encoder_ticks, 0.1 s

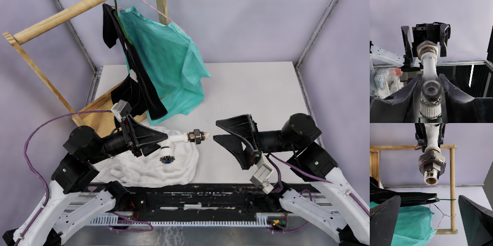R joints 39 41 57 -14 -55 -88, 106 -61 435, -9 100 1, 1 -1 100, 79. L joints -40 33 55 -20 27 -92, 92 89 440, 39 -92 4, -1 4 100, 23. Camera -164 7 970, 49 4 -87, 1 -100 -4
2491,2513,2692,1886,1417,1045,79,1595,2418,2679,1824,2357,1003,23

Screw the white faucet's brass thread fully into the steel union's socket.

2564,2520,2688,1926,1527,1074,80,1592,2419,2677,1820,2353,1007,10
